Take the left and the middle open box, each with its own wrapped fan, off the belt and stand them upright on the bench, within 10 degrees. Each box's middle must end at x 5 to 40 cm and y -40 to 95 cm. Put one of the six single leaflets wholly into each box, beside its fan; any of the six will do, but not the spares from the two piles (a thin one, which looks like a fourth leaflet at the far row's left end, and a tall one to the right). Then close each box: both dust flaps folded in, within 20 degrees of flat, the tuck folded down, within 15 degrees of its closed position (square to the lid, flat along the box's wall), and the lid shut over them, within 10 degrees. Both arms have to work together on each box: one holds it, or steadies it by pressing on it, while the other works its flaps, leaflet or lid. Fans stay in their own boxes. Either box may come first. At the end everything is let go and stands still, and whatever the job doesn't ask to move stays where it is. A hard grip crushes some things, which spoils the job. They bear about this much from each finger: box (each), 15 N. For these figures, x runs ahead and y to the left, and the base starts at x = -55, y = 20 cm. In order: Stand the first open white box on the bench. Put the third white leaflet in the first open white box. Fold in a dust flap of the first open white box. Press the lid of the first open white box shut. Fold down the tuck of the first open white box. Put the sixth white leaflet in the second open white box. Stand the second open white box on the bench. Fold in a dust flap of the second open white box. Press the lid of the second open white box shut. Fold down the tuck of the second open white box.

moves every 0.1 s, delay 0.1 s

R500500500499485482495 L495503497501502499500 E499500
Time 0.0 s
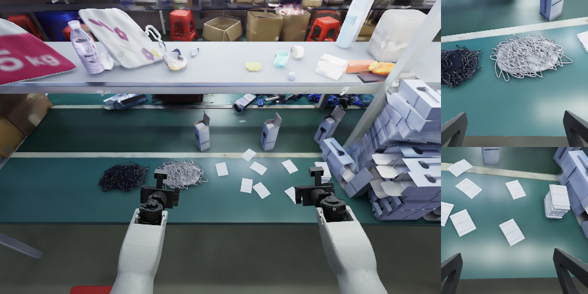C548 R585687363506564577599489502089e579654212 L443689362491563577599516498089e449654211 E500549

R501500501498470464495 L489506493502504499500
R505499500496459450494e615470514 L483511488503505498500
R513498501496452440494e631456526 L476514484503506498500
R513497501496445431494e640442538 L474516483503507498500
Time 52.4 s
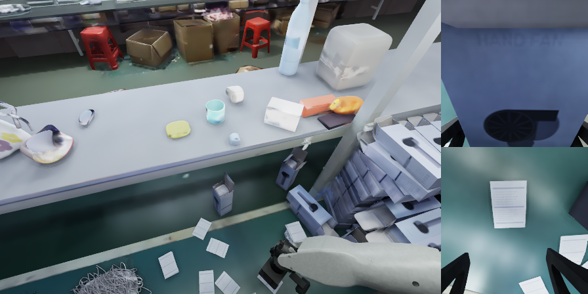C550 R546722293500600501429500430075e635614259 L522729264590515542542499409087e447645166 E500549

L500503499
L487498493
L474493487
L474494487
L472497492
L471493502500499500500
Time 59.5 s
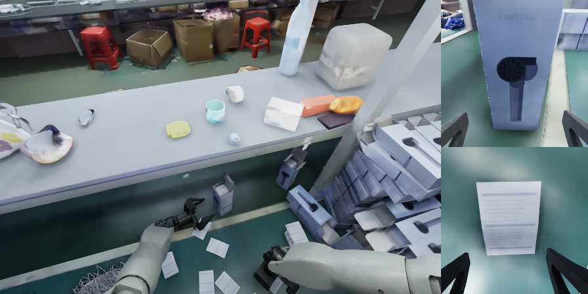C550 R544743295499600502429501430075e625624258 L488728358584517552553498415087e449647248 E500549

R501510496 L505505504
R500506500 L503503503
R500503501 L502501502
hold
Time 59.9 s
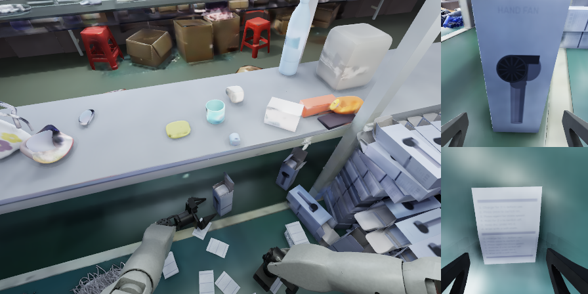C550 R544746294500600501429500430075e623626257 L489729359584518552553498415087e450646252 E500549

hold
L501502500
L501502499
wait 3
L500502500
L500502500
L500502500
hold
L510502506
L518503511
L518500511
R499503500 L519497512e516490524
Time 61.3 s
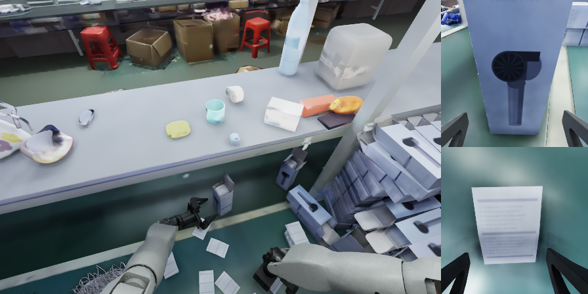C550 R544746294500600501429500430075e623626257 L492731360584519551552498415087e453644255 E500549

R499505501 L515500512e516487528
R498505501 L513503510e515484531
R498504500 L513500508e513484529
R498504499 L511498509
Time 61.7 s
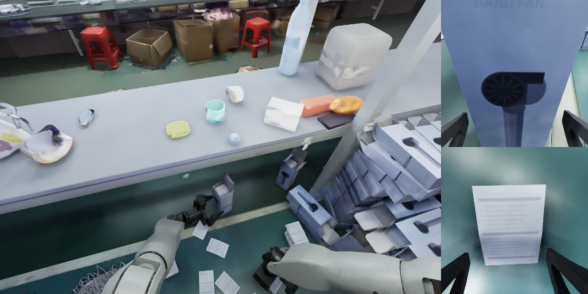C550 R544747295500600501429501430075e623626257 L498732363584519551552499414087e459640263 E500549

R499503498e500507495 L507497509
R499502498e500507495 L507496510e506495512
R500504496 L507497509
R501505496 L504502503
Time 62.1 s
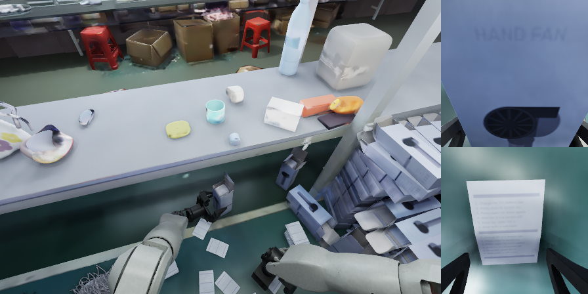C550 R543748295499600501429500430075e622628256 L501729367584518551552500415087e462635271 E500549

R501504499 L502504499
R500504500 L500503499
R501504500 L500502500
R500504500 L500502500
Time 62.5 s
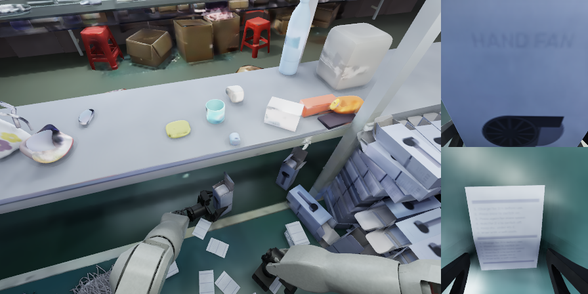C550 R544748294500600501429500430075e622628256 L502729367584518551552499415087e463634272 E500549

R499503500 L500502500
R499503500 L500502500
R499503500 L500502500
R499503500 L500502500
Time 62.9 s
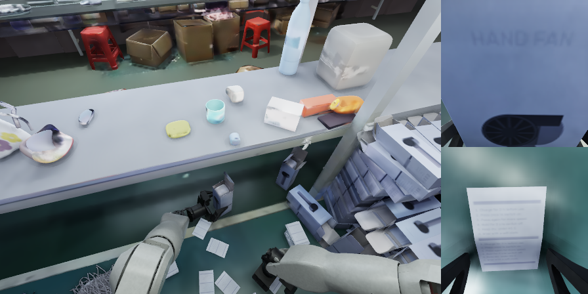C550 R544748294500600501429500430075e622628256 L502729367584518551552499415087e463634272 E500549

R499503500 L500502500
R499503500 L500502500
R499503500 L500502500
R500503500 L500502500
R500503500 L500502500
R499503500 L500502500
R499503500 L500502500
R500503500 L500502500
R499503500 L500502500
R499503500 L500502500
R499503500500500500475 L500502500500500500495
R499503500500500500475 L500502500500500500495
R498503498499500501486 L500502500500500500494
R500503497 L500502500500500500494
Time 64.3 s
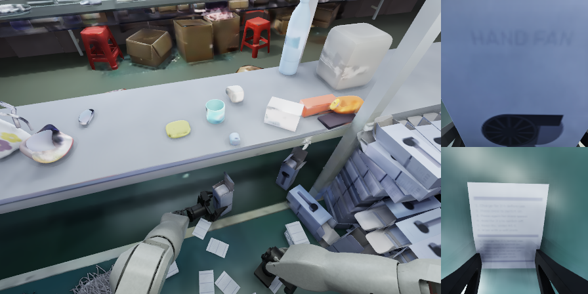C550 R544748295500600501429501430052e621628256 L502729367584518551552499415082e463634272 E500549

R500503497 L500502500500500500494
R500503497 L500502500500500500494
R500503497 L500502500500500500494
R500503498 L500502500500500500494
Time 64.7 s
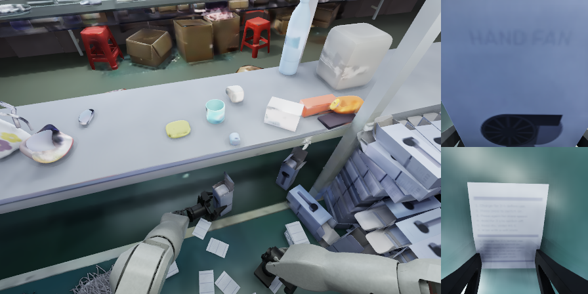C550 R544748295500600501429501430052e621628256 L502729367584518551552499415073e463634272 E500549

R500503497 L500502500500500500494
R500503497 L500502500500500500495
R500503498 L499502501
R500503498
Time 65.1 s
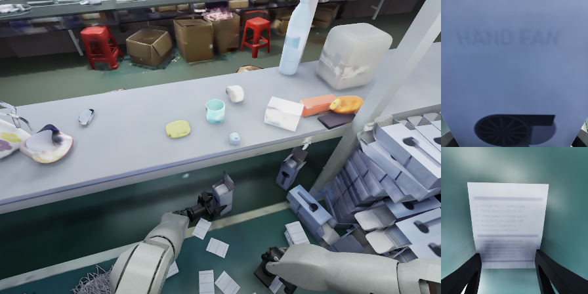C550 R544748295500600501429501430052e621628256 L502729367584518551552499415067e463635271 E500549

R500503498
R500498498 L500494500500500500507
R500493498 L500486500
R501483498 L500475496e473540433
R502475501 L496469492e472535436
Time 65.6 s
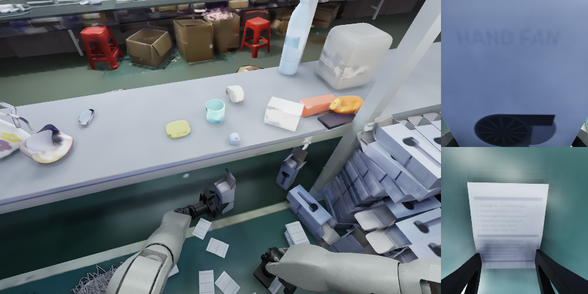C550 R543747294499600500429499430052e622627256 L504727368584518550552498414067e461640264 E500549

R504472505 L494464494e474527445
R504474505 L496461496e478520454
R503484505 L499469500e487512473
R502494505e503496505 L499485501
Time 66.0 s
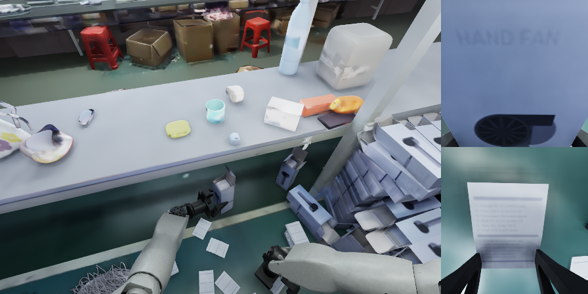C550 R543738292498600499429498430052e627625255 L503717365584520550552498414067e453648247 E500549

R503499504e501498505 L499498502
R502498505
R501498508 L500498501
R501499506 L500497502
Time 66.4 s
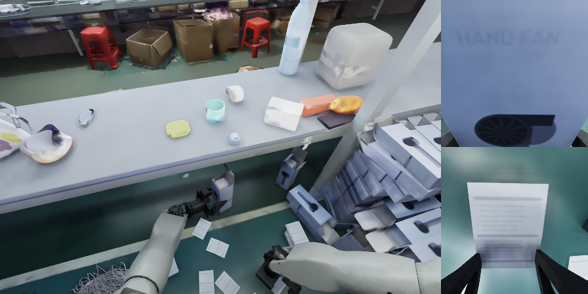C550 R544737292499600499429498429052e628623256 L502716365584520551552498415067e452649245 E500549

R501500503 L501497502
L501498502
hold
hold
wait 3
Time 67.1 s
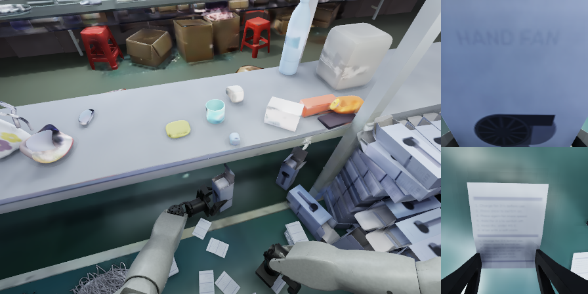C550 R544736293499600500429499430052e628623256 L502715366584519551552499415067e452649244 E500549

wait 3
L500502499
R498489505504500504500 L501502494499499500500
R496477509508501508500 L503502488497498499500
R498468513511502511500 L504504481495497499500
R501467514511502512500 L504507475493497499500
R503478509507501508500 L503510477494499499500
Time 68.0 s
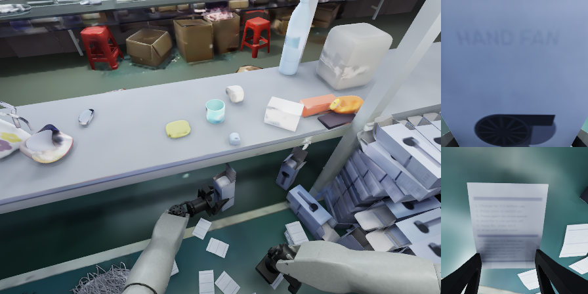C550 R541726297487599511428499431052e634619254 L504712364583519553554495416067e452650239 E500549

R501478508507501508500 L502508479494498499500
R496472511510501511500 L502505479493497499500
R495475508508501510500 L503500484496498499500
R502477509508502508500e515494484 L505504479495498499500
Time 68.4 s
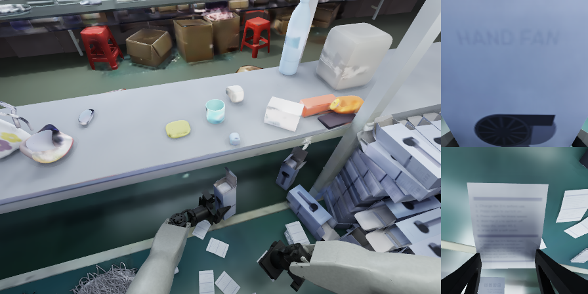C550 R539715301474594523427497431052e642613250 L505713356582522553557487418067e451653229 E500549

R501473512510502510500e516493482 L504505476494497499500
R497478505507501509500 L504503480495498499500
R500482499505500508500 L504507477494498500500
R498475506509501510500 L505507476493497500500
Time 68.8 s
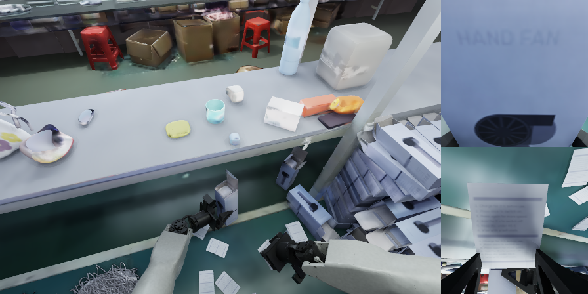C550 R539704307464586535426496433052e648609245 L507712349580524555559482421067e451654221 E500549

R497477506508501509500 L504503481495498499500
R500477508507501508500 L504504480495498498500
R498473510509501510500 L504504478494497499500
R496477507508501509500 L504503481495498499500
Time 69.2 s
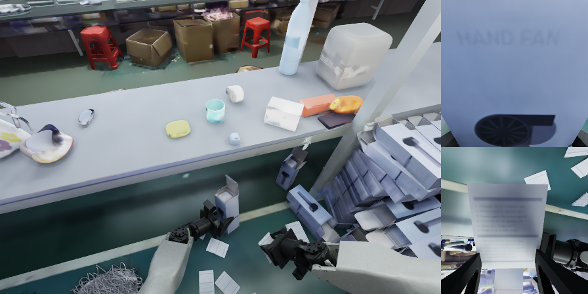C550 R538694310453576546426494433052e651606242 L507712343578528556562476425067e451655213 E500549

R499478507507501509500 L507504478495498499500
R498473508509501511500 L507505475493497499500
R498479506507501508500 L507503480495498498500
R499478507507502508500 L507503480495498498500
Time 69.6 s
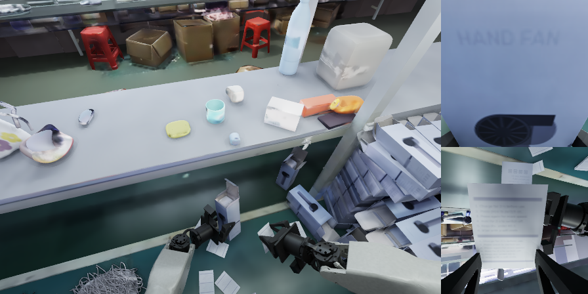C550 R536682314444562555425492434052e654603239 L508711336576530557565470430067e452655205 E500549

R497472509510501511500 L506505478494498499500
R496477505508500509500 L506501483496498499500
R498479506507501508500 L506504484496499499500
R496473509509502510500 L504504485496498499500
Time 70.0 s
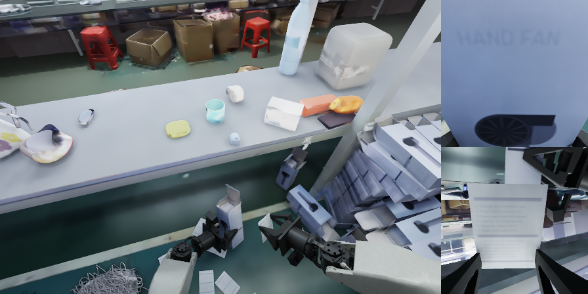C550 R535672318438548563425490434052e656601238 L510712329575533557566465433067e453654198 E500549

R496478507508501508500 L503503489497499499500
R494479508508501509500 L503503492
R491475511509501512500 L503505495
R492483507507501508500 L502503497
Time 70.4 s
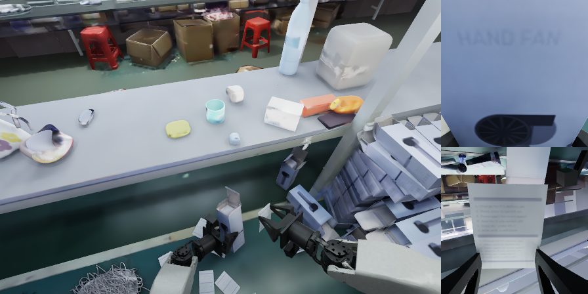C550 R533661322435530569425488435052e656601237 L510712327574534558567463435067e454654195 E500549

R486487510507501508500 L502503497
R479485514509502511500 L503503497
R480489511507502509500 L503503497
R475497510504501507500e482518517 L502503497
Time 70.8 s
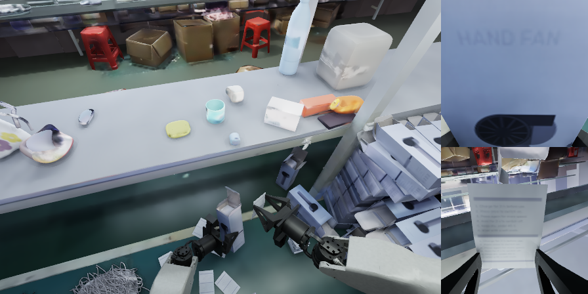C550 R528653327433513573425485435052e653606239 L510712327574534558567463435067e454654195 E500549

R470503512504502507500e476522520 L501503498
R466505517505502507500 L501503499
R465505519502502509500 L501502499
R473512516498502507500 L500502499
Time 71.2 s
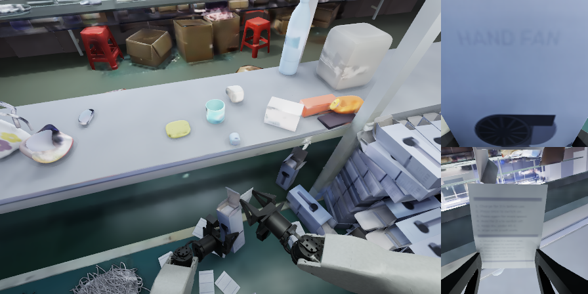C550 R518654333436503576425481437052e644614245 L511712327574534557567463435067e454654195 E500549

R481514514497502505500 L500502500
R490510508499501503500
R498512502499501502500e495503507
R502514498e499500505
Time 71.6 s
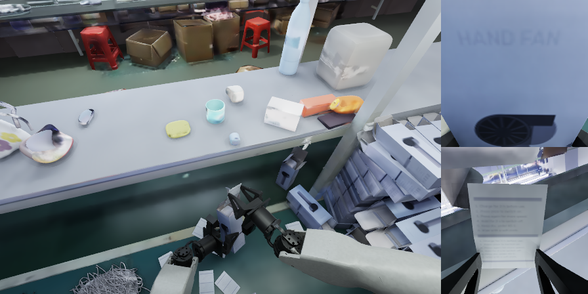C550 R511657338437500578425475439052e636620250 L511712326575534557567463435067e454654195 E500549

R504516498498501500500 L500502500
R504509503 L500502500
R503509501499501502500
R502509499
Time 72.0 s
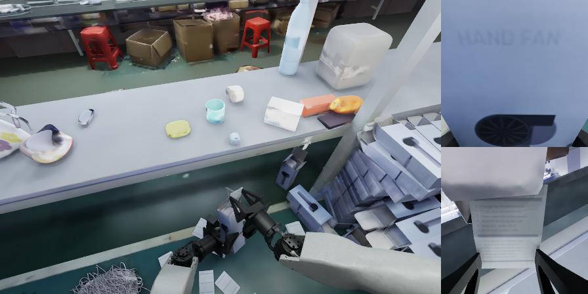C550 R512662337438502579424473441052e636619250 L511712326575534557567463435067e454654195 E500549

R501510498
R501510498499500501500e499501503
R501508499e499500504
R500506498
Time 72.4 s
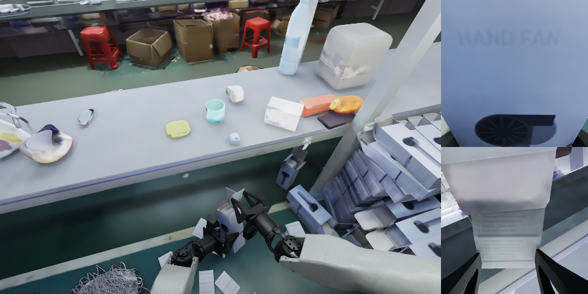C550 R513665337439502579424471442052e636620250 L511712326575534557567463435067e454654195 E500549

R500500502
hold
hold
hold
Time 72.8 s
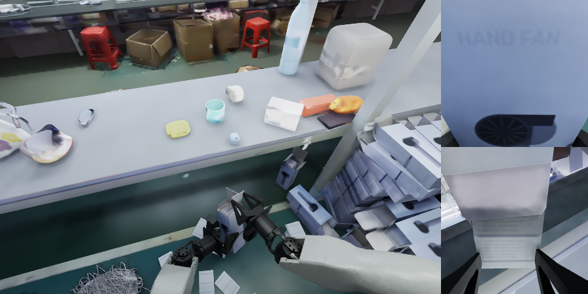C550 R513666336439502579424471442052e636620250 L511712326575534557567463435067e454654195 E500549

hold
R502504501498501502500
R504508502495501504500
R504511501496500502500
R504512499497500499500
R503511500
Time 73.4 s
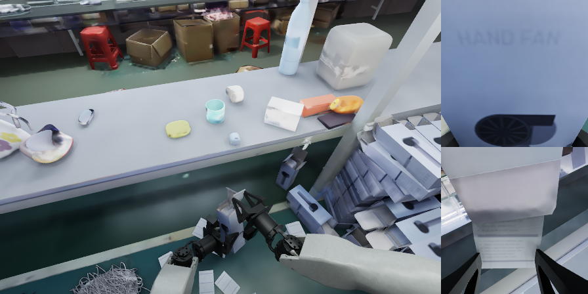C550 R515667338440503580425466444052e636620250 L511712326575534557567463435067e454654195 E500549

R503509500498499499500
R501509499500497496500
R499508498501496494500
R496508496503496492500
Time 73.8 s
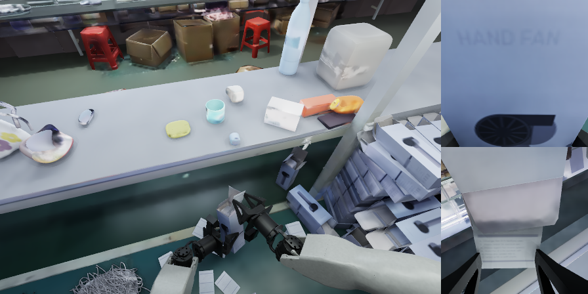C550 R515670338438506578425467443052e636620251 L511712326575534557567463435067e454654195 E500549

R496507497504496492500
R496505498503497494500
R496507497502497495500
R496508496502497495500
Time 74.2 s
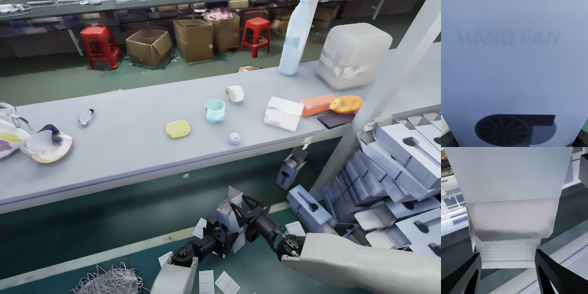C550 R513671336434508575426477437052e636619252 L511712326575534557567463435067e454654195 E500549

R496509496502497495500
R496508497502498495500
R497505499501499497500
R498503500
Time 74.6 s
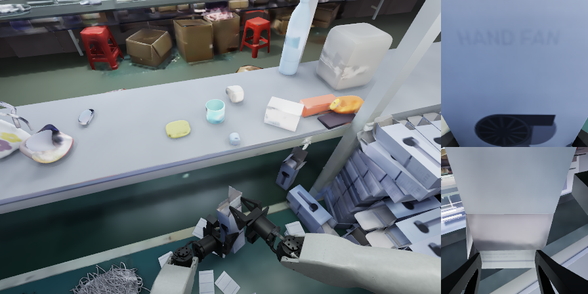C550 R512673335433510573426484434052e635619253 L511712326575534557567463435067e454654195 E500549

R500502500
R500503499
R501503499
R500503499
R500503499
R500502499
R500502499
hold
hold
R500502500
R500502500
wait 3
R500502500500500500511
R500502500500500500511
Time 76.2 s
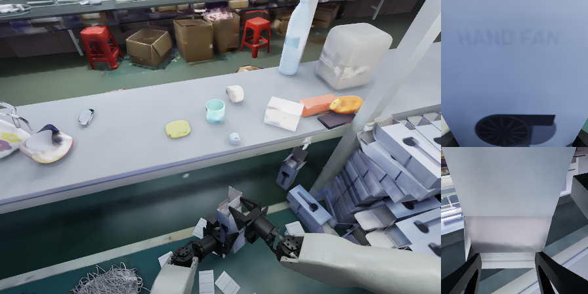C550 R511674335432511573426484434053e635619253 L511712326575534557567463435067e454654195 E500549

R500502500500500500507
hold
hold
hold
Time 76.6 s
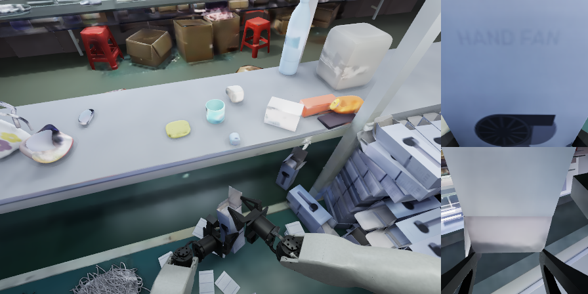C550 R511674335432511573426484434061e636618253 L511712326575534557567463435067e454654195 E500549

R510498489499500498500
R519495478498500497500
R518496482
R515502489496500491500
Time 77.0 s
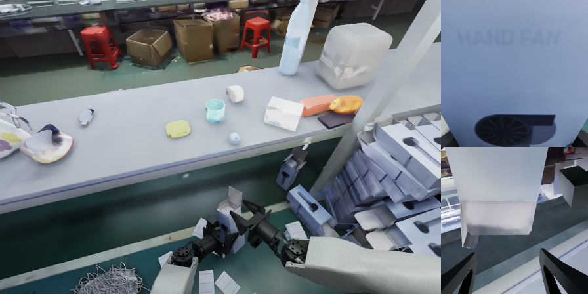C550 R514671330432513572427485434061e639616251 L511712326575534557567463435067e454654195 E500549

R508503488492500485500
R503497484491499485500 L500502500505499502500
R504494489492499485500 L500501500510499504500
R506497490492499484500 L501503499512499506500
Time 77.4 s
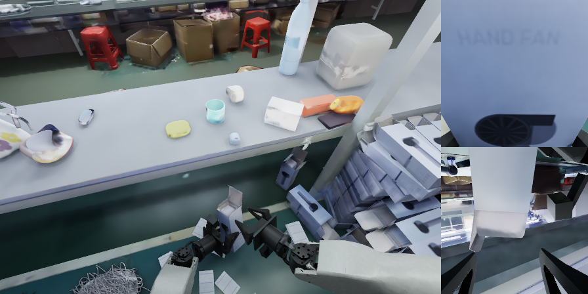C550 R517673324436534569425492434061e644610250 L511711327574532559567467433067e454654195 E500549

R506498489492499483500 L501504498513499506500
R504498487491499484500 L499505497514498506500
R503498488491499484500e500500502 L498506497514498507500
R504498488492499484500e498504502 L499505498513498506500
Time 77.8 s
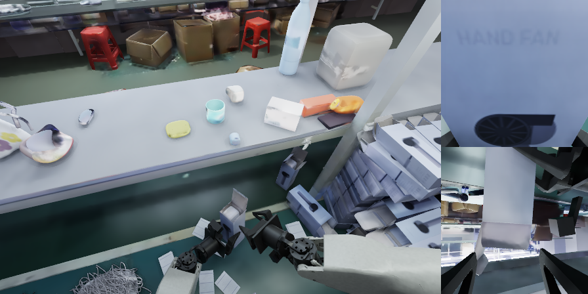C550 R521674319448558562425503434061e646606252 L512710328571524566570487430067e454654194 E500549

R503499487492500485500 L500505498511499505500
R499503487494499492500 L498505499506499503500
R498499492495499493500 L497503500
R502499494495499491500 L497502501
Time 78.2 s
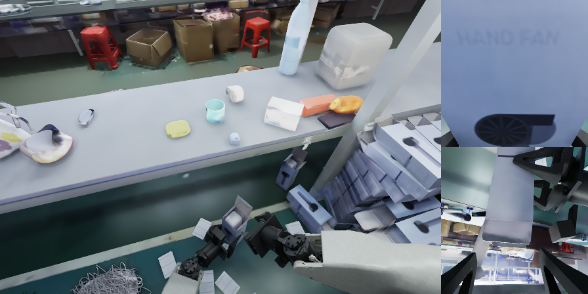C550 R522674314460573555426510433061e645607254 L512711326569520569571499429067e454654192 E500549

R501498494495499491500 L497503501
R498497497497500495500e495506504 L497503501
R498499495497499495500 L497502501
R501500494496499493500 L498502500
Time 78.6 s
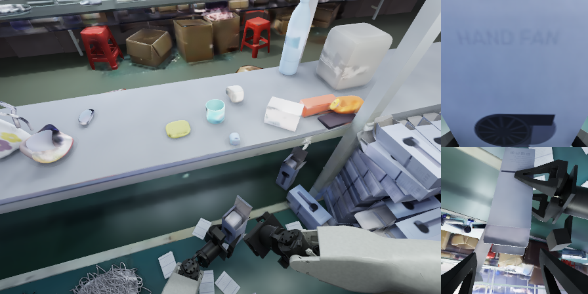C550 R523673313468580551428514432061e643607256 L512711327569520570571500430067e454654192 E500549

R501502490495499491500 L499502500
R498500495497500495500 L500502500
R496499498e497498509 L500502500
R498500501e500496507 L500502499
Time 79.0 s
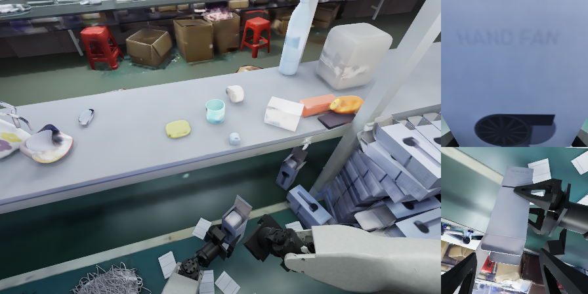C550 R524674309476586545430517431061e641609258 L512711327569520570571500430067e454654192 E500549

R500499503 L500502499
R500498504 L500502500
hold
R500502500
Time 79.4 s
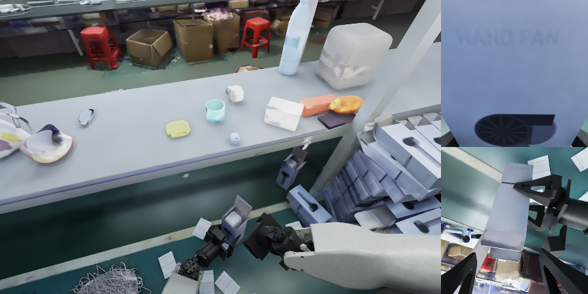C550 R523673310475585546430517430061e641607260 L512711327569520570571500430067e454654192 E500549

hold
L500502500
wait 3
L500502500
hold
hold
R497516503499500499460
R494530506499500499460
R494530505499500499460
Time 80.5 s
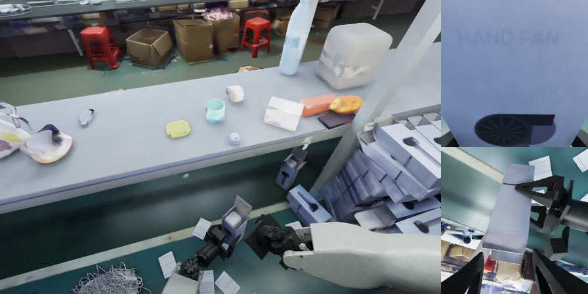C550 R524675312476586546430517431037e640608260 L512711327569520570571500430067e454654192 E500549

R484516509499499500474
R475504520499499500492
R479500519
R477502521
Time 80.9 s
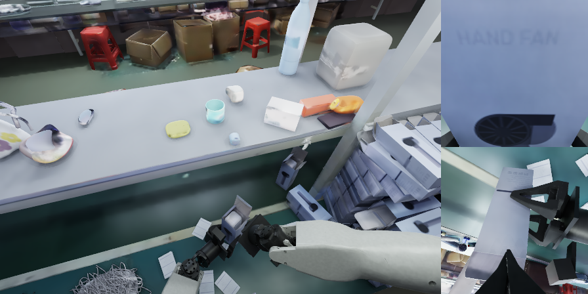C550 R518683316477587544430516431000e634612264 L512711327569520570572500430067e454654192 E500549

R477511521e477505520
R484512517e482502517
R489505508
R495502503 L502498500
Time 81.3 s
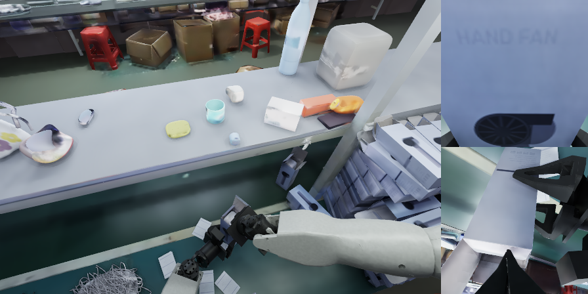C550 R511685322477587544430517430000e627613270 L511712327568521570572500431067e454654192 E500549

R497483504
R494462506 L499502500
R484470516 L499502500
R475487528e479491527 L500502500
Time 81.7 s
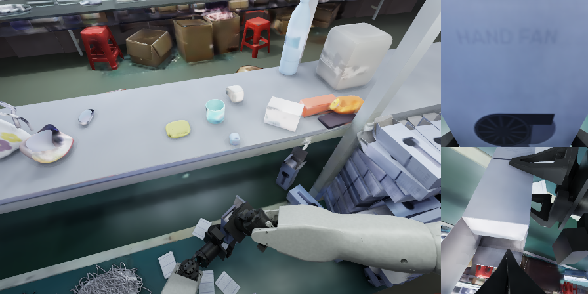C550 R509677324477587543430516430000e625612273 L511711327569520570571500430067e454654192 E500549

R474503525e474493528 L499502500
R481511512 L499502500
R491513508 L500502500
R509524492 L500502500
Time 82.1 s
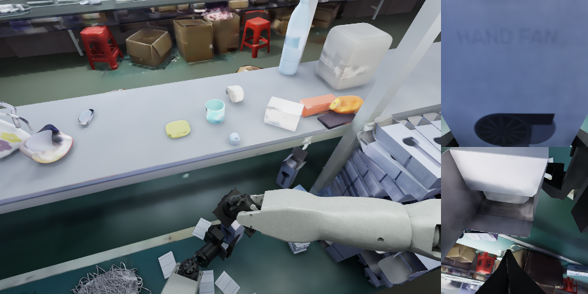C550 R501676333476586545430517430000e619609280 L511711327568520570572500430067e454654192 E500549

R521529480 L500502500
R518522481
R511513488
R503506496
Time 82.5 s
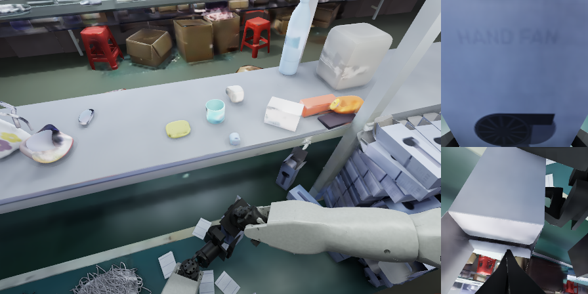C550 R507684328477586545430517431000e622611276 L512712326569521569571500429067e454654192 E500549

R513493487
R525481478e530494481
R536481480e537490477
R540488488 L500503500
